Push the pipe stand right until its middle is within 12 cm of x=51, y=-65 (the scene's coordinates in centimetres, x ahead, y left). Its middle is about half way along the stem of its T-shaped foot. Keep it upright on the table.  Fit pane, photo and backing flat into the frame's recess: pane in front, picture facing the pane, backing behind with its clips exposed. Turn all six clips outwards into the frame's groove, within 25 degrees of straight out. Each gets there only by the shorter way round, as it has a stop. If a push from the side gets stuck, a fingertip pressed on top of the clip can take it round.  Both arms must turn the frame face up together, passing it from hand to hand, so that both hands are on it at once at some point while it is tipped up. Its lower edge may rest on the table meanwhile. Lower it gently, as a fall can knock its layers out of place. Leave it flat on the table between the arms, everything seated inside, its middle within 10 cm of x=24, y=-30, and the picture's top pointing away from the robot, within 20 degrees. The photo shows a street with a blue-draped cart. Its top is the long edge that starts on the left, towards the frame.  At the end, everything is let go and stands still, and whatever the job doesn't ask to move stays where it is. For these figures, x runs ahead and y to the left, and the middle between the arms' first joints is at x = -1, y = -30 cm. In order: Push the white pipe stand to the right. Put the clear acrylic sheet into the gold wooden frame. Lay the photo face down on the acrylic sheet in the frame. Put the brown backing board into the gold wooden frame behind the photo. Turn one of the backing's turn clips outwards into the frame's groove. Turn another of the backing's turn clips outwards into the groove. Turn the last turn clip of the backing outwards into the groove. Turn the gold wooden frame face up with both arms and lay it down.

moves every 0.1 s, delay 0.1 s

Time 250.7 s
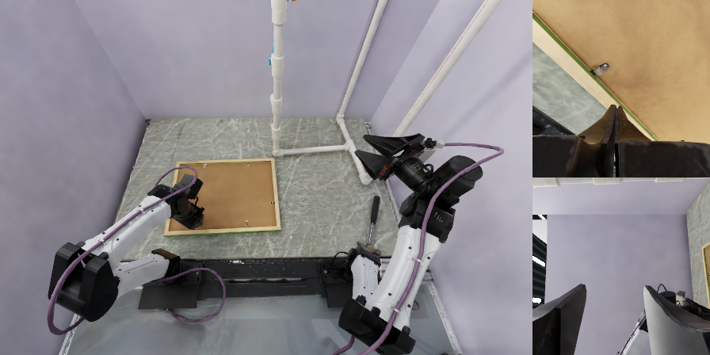C559 R562611342448503585501600498052 L446704324491598518552489585000

L521488508502533497500
L521488508502533497500
L521488509502533497500
L521489510503533497500
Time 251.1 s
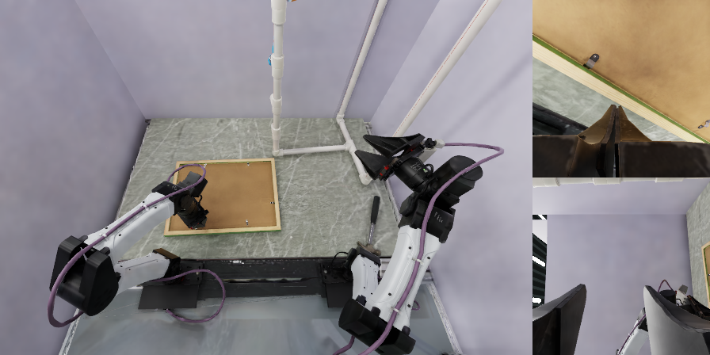C559 R562611342448503585501600498052 L449703322495599517574492567000

L521489510503533497500
L521490510503532497500
L522490511503532496500
L522490512504532496500
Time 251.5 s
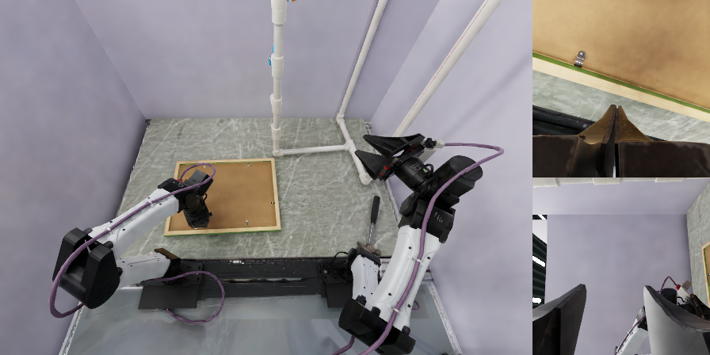C559 R562611342448503585501600498052 L452703322498599515590495543000

L523490513504533495500
L523490513504533495500
L524490514504533495500
L523491514504533495500
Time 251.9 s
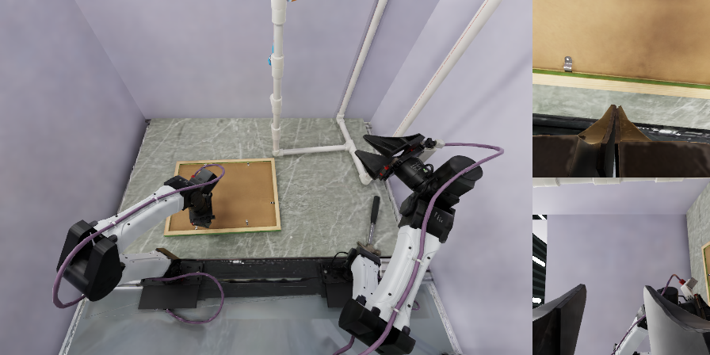C559 R562611342448503585501600498052 L454702321501599513599497516000

L524491514504533495500
L524492514505533495500
L525492514505533494500
L525492514505533494500
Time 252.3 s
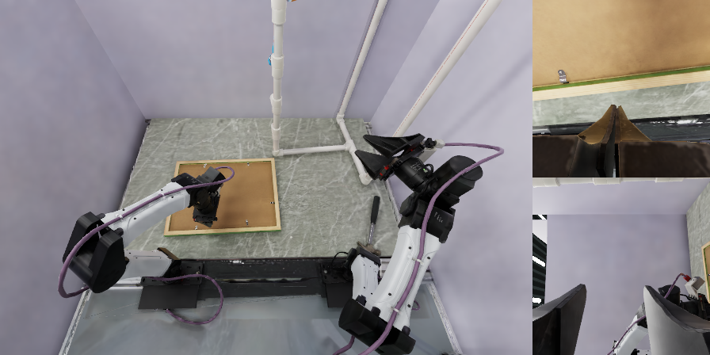C559 R562611342448503585501600498052 L457702322503599511599498487000

L526492515504533494500
L527492515504533494500
L527493514504533493500
L527494514504533493500
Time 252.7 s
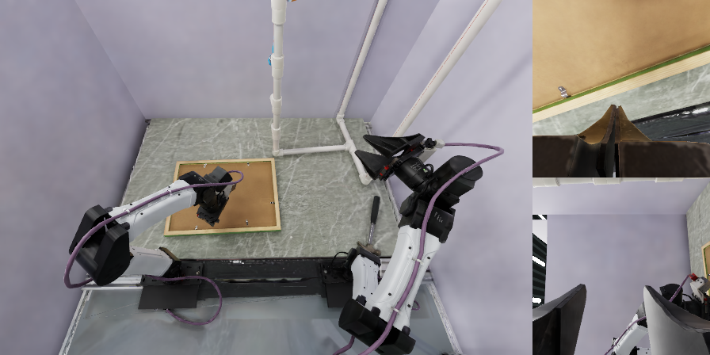C559 R562611342448503585501600498052 L459702323505599509593498463000

L528494514505533492500
L530494514505533492500
L531494514505533492500
L532494514504533492500
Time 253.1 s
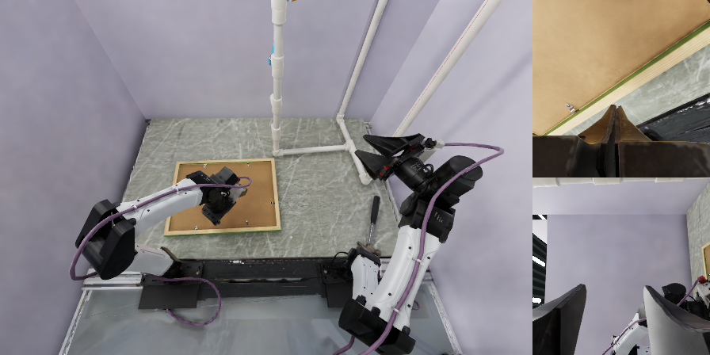C559 R562611342448503585501600498052 L463703323508600506576498435000

L532494515504533492500
L532495514504533492500
L533495513504533491500
L534495512504533491500
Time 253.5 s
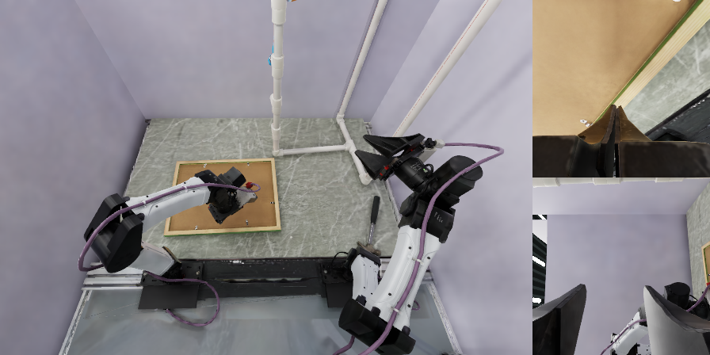C559 R562611342448503585501600498052 L467703325509600503555498416000

L535496512504533490500
L536496512504533490500
L537497511504533490500
L538497511503533490500
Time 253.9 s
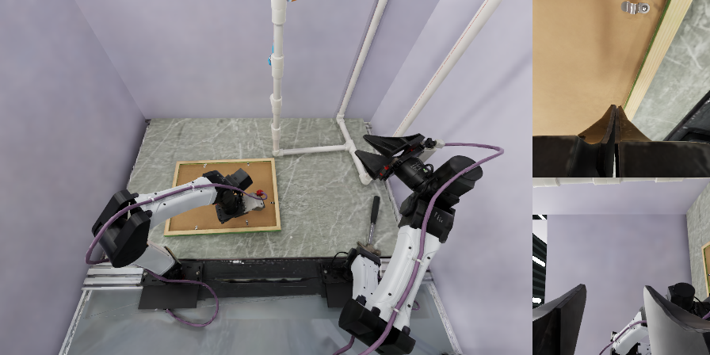C559 R562611342448503585501600498052 L471704326511599501529497404000

L538497510503531490500
L536497509503528490500
L534496508503525490500
L532496507502522490500
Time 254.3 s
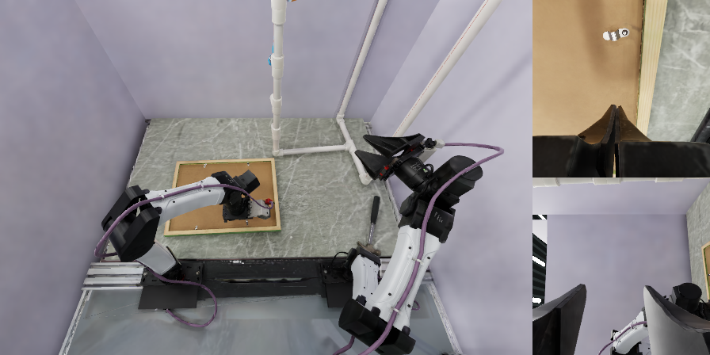C559 R562611342448503585501600498052 L476705327512599498502498400000

L531496506502519490500
L530496506501518490500
L530497505501517491500
L529496505501514491500
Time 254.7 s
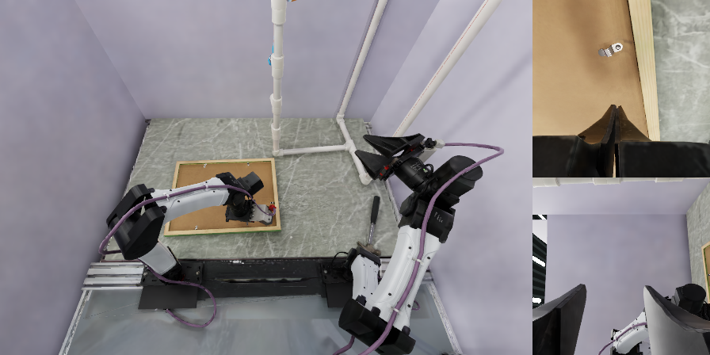C559 R562611342448503585501600498052 L479706328512599496486498401000

L526495505501510491500
L523494504501507491500
L521493505500505491500
L521493505500504491500
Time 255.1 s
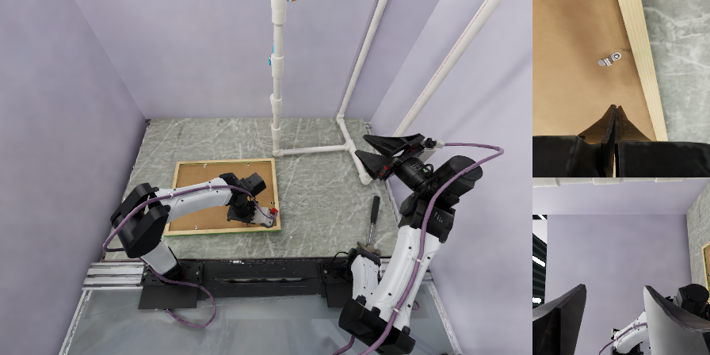C559 R562611342448503585501600498052 L480707328512599495478498402000

L521493504500503491500
L518494504500502492500
L512497502500502494500
L506499500500501497500
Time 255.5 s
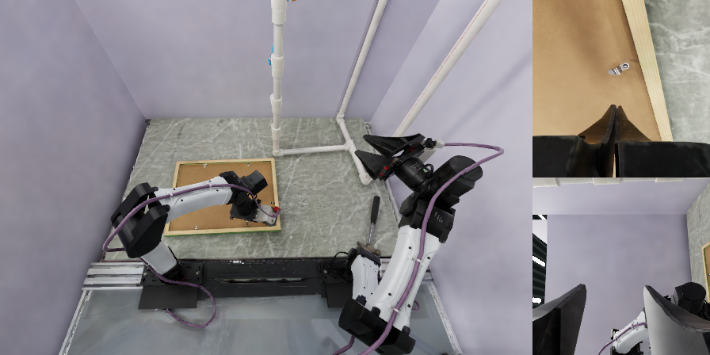C559 R562611342448503585501600498052 L485706329518598495476500403000

L503500500
hold
hold
hold
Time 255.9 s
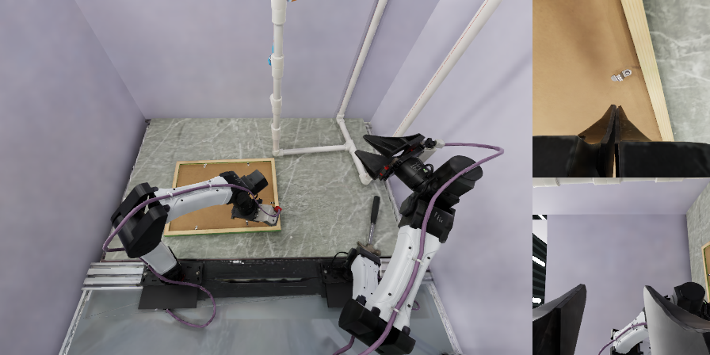C559 R562611342448503585501600498052 L486705329520598495475500403000

hold
L503502499500505501500
L506504499500510501500
L508505499500513500500
L507505499500513500500
L506505499500511500500
L506506499500510500500
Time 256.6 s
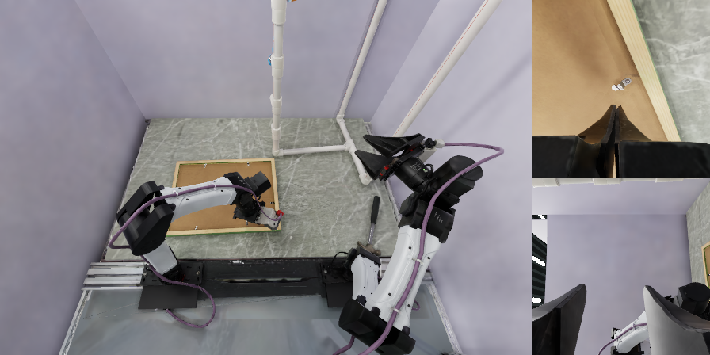C559 R562611342448503585501600498052 L488707329519598493465500406000

L506507498499510501500
L504506498499508501500
L503504499500505500500
L501501499500503500500
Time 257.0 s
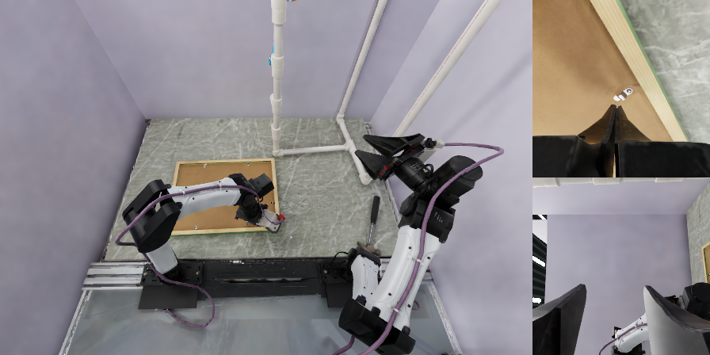C559 R562611342448503585501600498052 L490709328517598491457499410000

hold
hold
hold
L499509495496501501500
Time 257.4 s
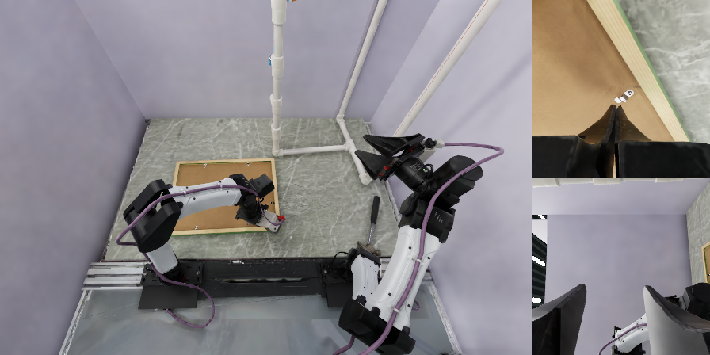C559 R562611342448503585501600498052 L490709329517598491456499410000

L500519491492501502500
L498522490491501504500
L497522491492500505500
L493516493495496505500
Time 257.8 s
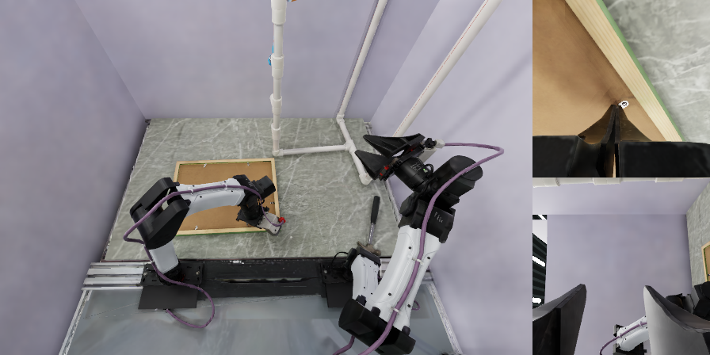C559 R562611342448503585501600498052 L490713327515598486455494411000

L489518492495492507500
L485520490495488508500
L481523489495485510500
L480522488495479511500
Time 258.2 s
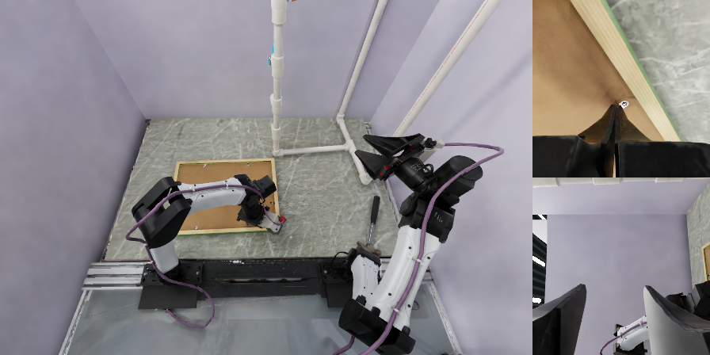C559 R562611342448503585501600498052 L490713327515598486459493409000

L478522488495474512500
L479522488495470512500
L479522488495468512500
L479522487495467512500
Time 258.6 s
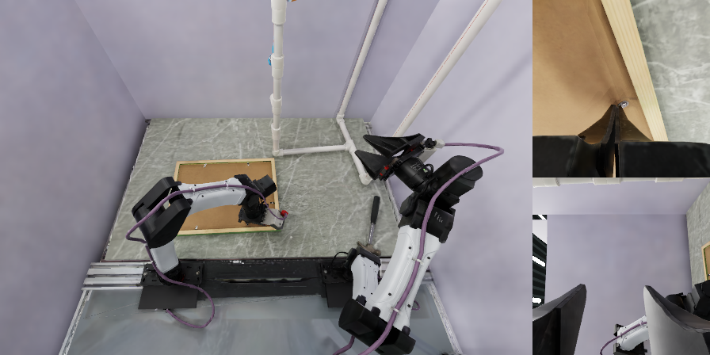C559 R562611342448503585501600498052 L490713327515598489478493403000

L479522487495466512500
L480521487495465511500
L480521487495465511500
L480521486495464511500
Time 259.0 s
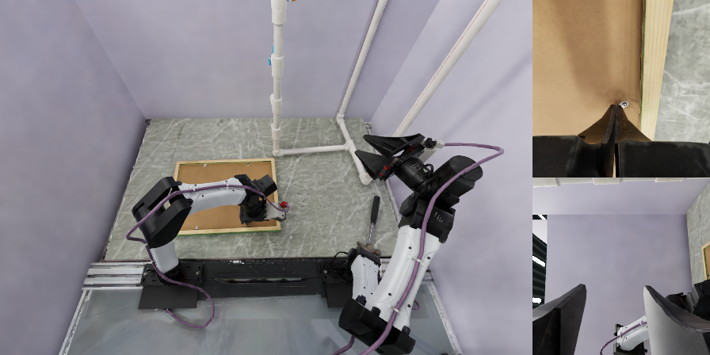C559 R562611342448503585501600498052 L490713328514599495505494400000

L481521486494464510500
L481521485494464510500
L482521485494464509500
L483521485495464509500
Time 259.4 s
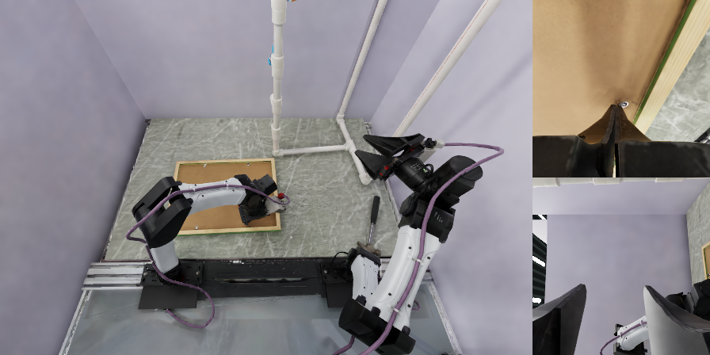C559 R562611342448503585501600498052 L489713328512599500533496406000

L482521485495464509500
L482521484495464509500
L483521484495463508500
L483521483495463508500
